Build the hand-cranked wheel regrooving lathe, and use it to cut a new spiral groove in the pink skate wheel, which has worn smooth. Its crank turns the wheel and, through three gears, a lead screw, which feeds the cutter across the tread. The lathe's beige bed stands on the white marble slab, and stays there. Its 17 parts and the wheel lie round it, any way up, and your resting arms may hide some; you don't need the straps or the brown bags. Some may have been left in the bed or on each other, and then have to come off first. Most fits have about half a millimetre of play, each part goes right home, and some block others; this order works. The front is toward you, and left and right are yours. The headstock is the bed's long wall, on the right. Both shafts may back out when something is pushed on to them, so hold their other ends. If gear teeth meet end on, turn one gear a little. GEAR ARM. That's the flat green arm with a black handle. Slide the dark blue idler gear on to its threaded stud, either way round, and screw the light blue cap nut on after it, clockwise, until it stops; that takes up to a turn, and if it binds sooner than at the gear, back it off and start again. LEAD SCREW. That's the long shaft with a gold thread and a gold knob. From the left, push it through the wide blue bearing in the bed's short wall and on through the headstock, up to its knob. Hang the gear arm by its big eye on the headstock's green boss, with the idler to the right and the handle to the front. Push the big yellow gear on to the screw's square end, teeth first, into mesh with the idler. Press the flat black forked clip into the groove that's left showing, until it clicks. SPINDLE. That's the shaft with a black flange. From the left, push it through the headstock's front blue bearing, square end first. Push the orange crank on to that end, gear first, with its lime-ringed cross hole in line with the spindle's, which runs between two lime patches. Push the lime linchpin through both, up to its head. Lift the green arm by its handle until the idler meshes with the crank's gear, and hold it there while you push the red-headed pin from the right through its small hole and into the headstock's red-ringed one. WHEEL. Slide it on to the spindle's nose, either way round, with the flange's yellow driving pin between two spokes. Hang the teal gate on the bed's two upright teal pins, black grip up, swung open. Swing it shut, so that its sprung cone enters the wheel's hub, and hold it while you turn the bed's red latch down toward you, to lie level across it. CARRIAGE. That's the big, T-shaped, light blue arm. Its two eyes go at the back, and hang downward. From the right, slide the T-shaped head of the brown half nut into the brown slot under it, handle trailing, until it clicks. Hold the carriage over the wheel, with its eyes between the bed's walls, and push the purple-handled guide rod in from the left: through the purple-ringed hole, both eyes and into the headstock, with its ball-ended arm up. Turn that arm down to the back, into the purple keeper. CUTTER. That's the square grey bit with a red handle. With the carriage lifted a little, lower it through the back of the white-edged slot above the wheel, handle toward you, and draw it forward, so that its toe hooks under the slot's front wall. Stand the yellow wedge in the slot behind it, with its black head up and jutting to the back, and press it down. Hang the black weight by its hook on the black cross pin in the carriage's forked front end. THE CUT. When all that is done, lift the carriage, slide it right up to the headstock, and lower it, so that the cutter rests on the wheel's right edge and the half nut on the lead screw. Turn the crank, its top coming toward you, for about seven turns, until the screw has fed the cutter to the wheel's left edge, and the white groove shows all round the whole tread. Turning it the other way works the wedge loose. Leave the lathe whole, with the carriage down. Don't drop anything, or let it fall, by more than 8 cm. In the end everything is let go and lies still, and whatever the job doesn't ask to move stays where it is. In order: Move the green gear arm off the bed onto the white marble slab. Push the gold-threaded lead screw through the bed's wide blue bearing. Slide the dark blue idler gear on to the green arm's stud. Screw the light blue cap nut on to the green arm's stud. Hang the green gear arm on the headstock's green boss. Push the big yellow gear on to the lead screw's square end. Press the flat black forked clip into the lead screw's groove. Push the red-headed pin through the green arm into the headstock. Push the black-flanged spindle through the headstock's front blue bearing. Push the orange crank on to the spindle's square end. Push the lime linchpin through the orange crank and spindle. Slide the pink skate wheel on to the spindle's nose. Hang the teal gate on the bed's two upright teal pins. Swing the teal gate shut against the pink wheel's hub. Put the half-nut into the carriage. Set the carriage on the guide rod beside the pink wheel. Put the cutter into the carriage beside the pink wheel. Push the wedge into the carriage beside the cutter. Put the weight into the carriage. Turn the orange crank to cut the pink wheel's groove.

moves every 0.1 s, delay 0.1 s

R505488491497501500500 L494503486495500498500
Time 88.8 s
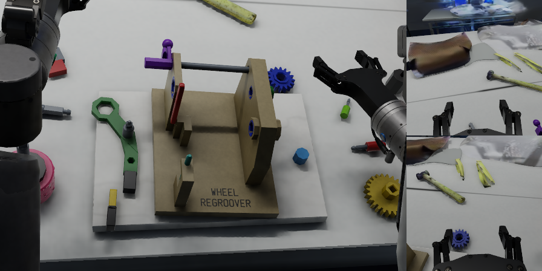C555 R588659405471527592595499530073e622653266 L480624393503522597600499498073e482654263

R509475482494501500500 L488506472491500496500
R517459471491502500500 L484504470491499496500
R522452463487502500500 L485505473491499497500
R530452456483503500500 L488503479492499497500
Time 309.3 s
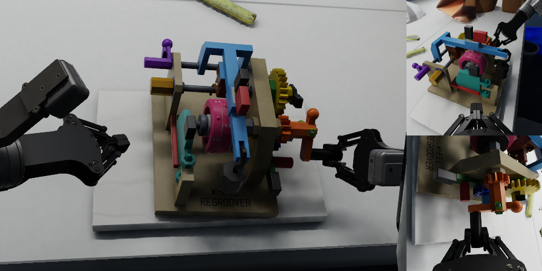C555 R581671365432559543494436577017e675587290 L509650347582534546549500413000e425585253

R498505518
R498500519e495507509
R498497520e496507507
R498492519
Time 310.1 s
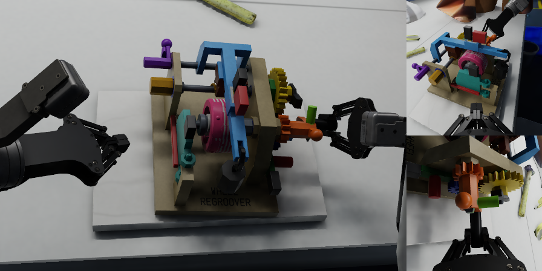C555 R580668378432559543494437577017e672589296 L509650347582534546549500413000e425585253

R499482503
R500483499
R500484497
R500486494
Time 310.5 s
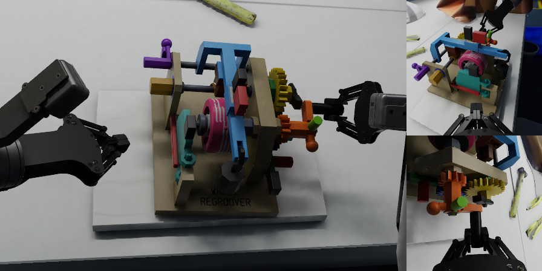C555 R580661379432559544494436577017e673587295 L509650347582534546549500413000e425585253

R500487493
R501489491
R501491490
R501493490
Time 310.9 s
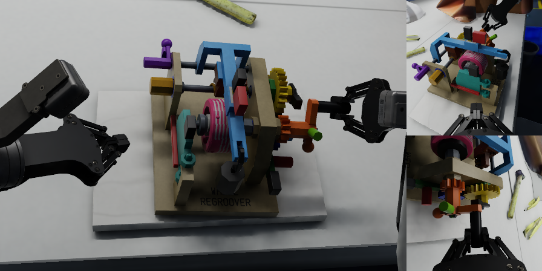C555 R580656375432559544494436577017e675585291 L509650347582534546549500413000e425585253

R501494489
R501497489
R501498489
R501500493
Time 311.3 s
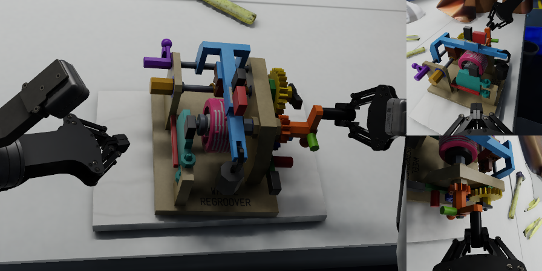C555 R580654371432559543494436577017e676585288 L509650347582534546549500413000e425585253

R501500498
hold
hold
R501500496
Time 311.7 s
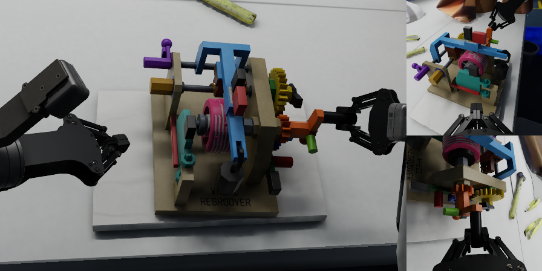C555 R580654369432559543494436577017e677584286 L509650347582534546549500413000e425585253

R501501491
R501502489
R501503489
R501505489
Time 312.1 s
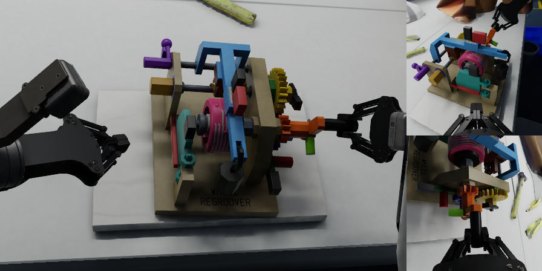C555 R581655367432559544494436577017e678584284 L509650347582534546549500413000e425585253

R501508487
R500512487
R500515486
R500520485
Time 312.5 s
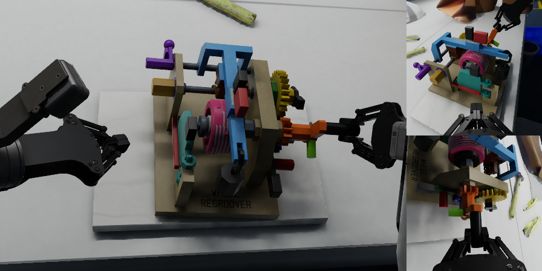C555 R581655365432557546495434575017e678584282 L509650347582534546549500413000e425585253

R500524483497499499490
R500528483496499499490
R500500500500500500490
R500500500500500500490
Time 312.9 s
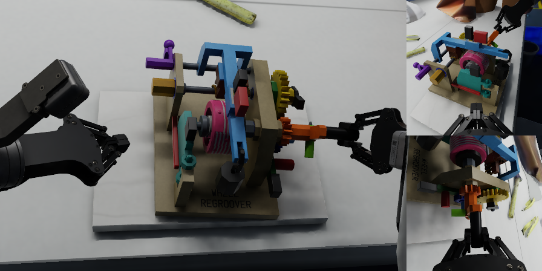C555 R581656364431555548497432573017e678584282 L509650347582534546549500413000e425585253

R500497501
R500497501
R501498501
hold
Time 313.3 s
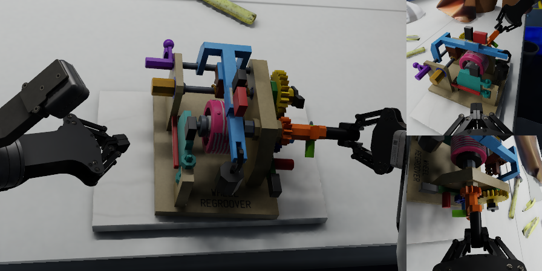C555 R581656364431555547496433574017e679584281 L509650347582534546549500413000e425585253

hold
R501499501500500500521
R501499501500500500521
R501500501500500500518
R501503500
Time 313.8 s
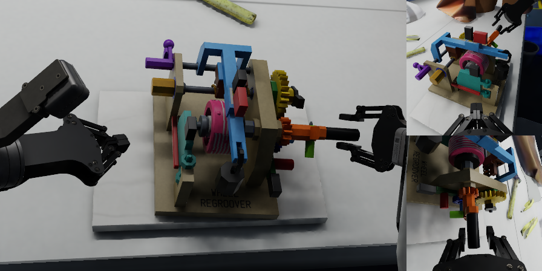C555 R581655364431555547496432573035e679584281 L509650347582534546549500413000e425585253

R507498496
R512493492
R513490491
R511489492
